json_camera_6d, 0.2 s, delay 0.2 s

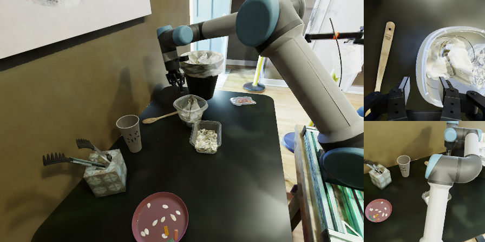R -19 -171 953, 22 88 42, 63 20 -75, 40. Camera 627, -6 -80 -60
{"arm": {"position": [-0.019, -0.171, 0.953], "rotation": [0.741, -0.433, 0.514, 0.634, 0.199, -0.747], "gripper": 0.040}}

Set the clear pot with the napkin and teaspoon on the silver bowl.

{"done": true}
